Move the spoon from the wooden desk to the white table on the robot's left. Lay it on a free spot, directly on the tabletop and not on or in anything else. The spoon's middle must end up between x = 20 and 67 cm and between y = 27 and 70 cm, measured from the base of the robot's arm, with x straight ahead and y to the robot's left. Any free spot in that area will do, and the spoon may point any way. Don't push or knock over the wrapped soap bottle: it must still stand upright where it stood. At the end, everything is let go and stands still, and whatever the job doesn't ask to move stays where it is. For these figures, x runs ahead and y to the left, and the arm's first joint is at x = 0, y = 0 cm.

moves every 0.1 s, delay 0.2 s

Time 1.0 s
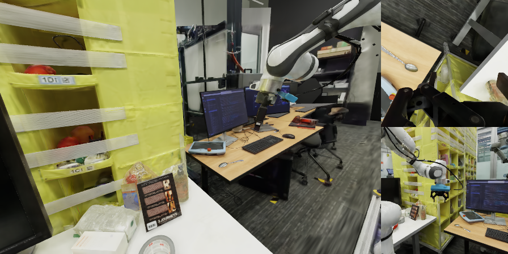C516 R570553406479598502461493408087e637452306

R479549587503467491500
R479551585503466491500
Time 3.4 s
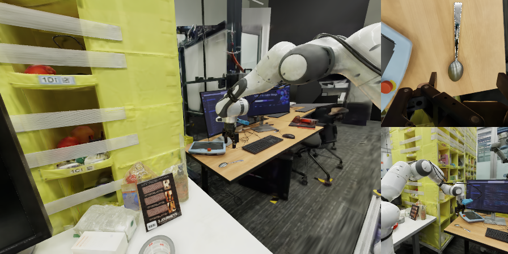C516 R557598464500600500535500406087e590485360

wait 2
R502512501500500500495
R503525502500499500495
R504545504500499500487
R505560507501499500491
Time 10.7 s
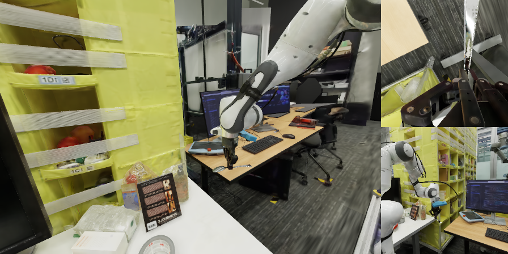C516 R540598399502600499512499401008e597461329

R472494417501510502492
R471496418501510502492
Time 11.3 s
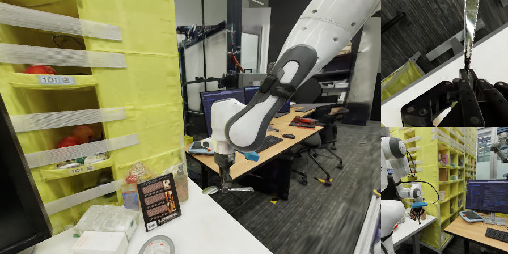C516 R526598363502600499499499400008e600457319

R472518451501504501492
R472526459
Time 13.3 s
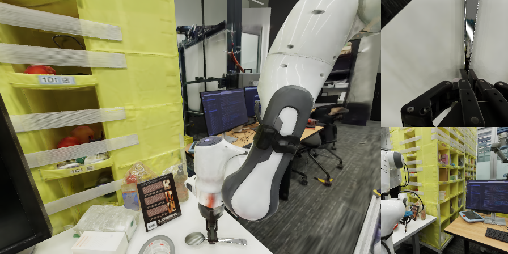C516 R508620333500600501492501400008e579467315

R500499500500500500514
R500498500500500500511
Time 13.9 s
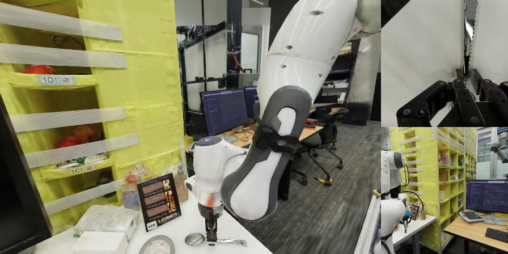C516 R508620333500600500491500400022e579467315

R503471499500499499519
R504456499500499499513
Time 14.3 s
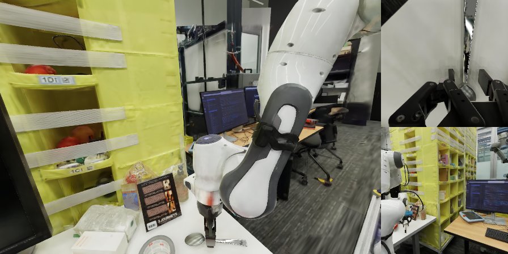C516 R507617333499600500491500400046e580466315

R510426500500500498535
R513431500501500498527
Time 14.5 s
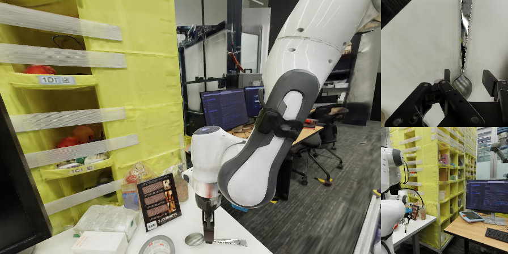C516 R506610333499600500491500400056e585463314

R514448501501500498518
R514463502502499498510
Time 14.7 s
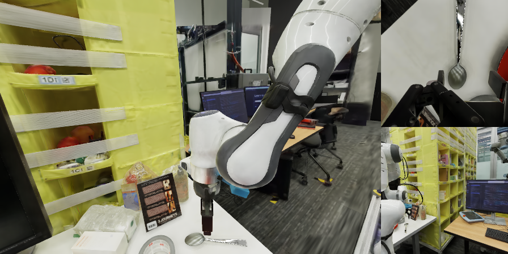C516 R505599333498600499491499400073e592459313

R514480503502499497500
R514491504502499497500
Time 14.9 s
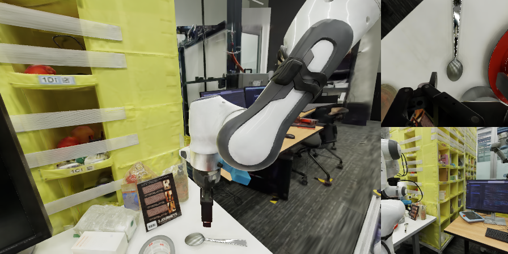C516 R505593332498600499491499400086e597457312

R513496504502499497500
R512497504502499497500
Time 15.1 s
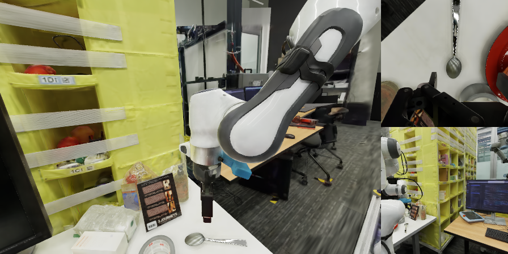C516 R505589332498600499491498400087e600456311

R512497504502499497500
R512497504502499497500
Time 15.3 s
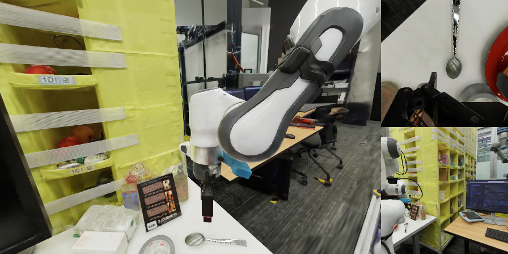C516 R505588332498600499491498400087e600456311

R510496503
R507496501
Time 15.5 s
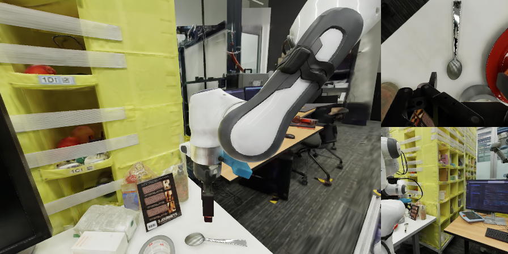C516 R506589333499600499492499400087e600456311

R505497499
R503498499
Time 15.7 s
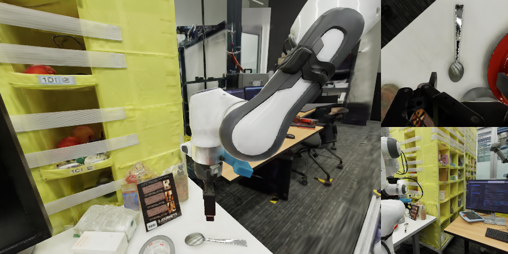C516 R507588333500600500492500400087e600456311

hold
hold
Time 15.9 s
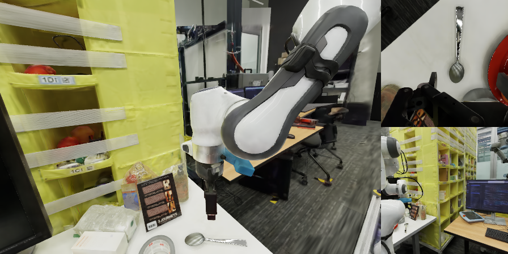C516 R508588333501600500492500400087e601455311

hold
R498501499
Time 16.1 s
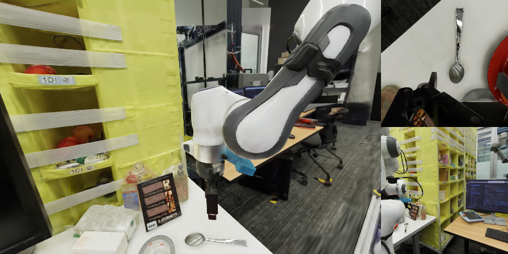C516 R509588333500600500492500400087e602455311

R498501499
R498501499
hold
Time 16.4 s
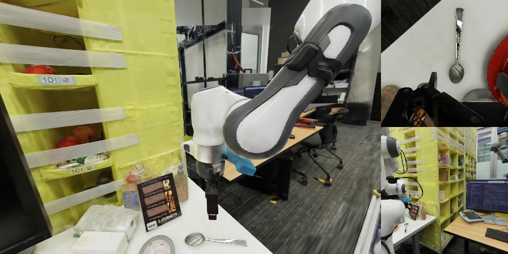C516 R509588333500600500492500400087e602455311

hold
hold
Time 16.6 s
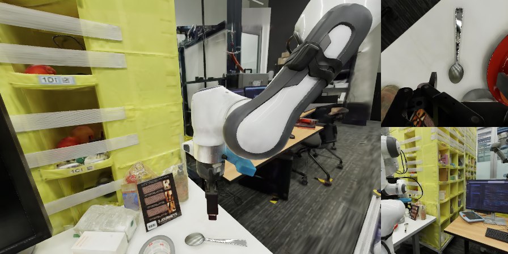C516 R509588333500600500492500400087e602455311

hold
hold
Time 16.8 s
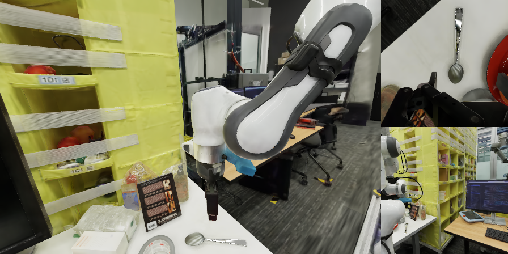C516 R509588333500600500492500400087e602455311

hold
hold
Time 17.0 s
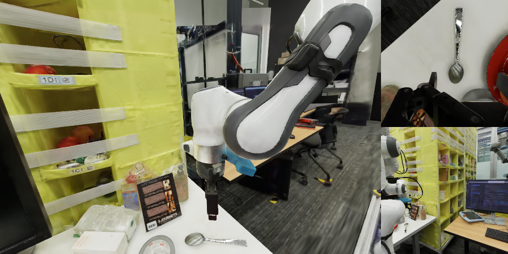C516 R509588333500600500492500400087e602455311

hold
hold
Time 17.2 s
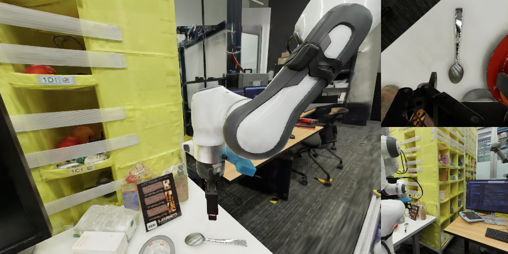C516 R509588333500600500492500400087e602455311

hold
hold
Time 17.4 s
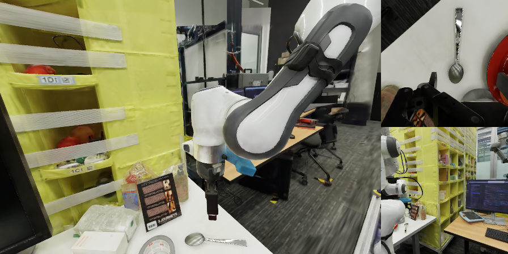C516 R509588333500600500492500400087e602455311

hold
hold
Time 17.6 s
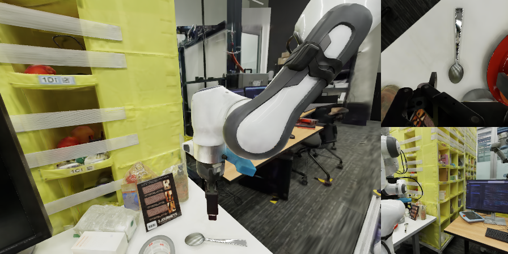C516 R509588333500600500492500400087e602455311

done
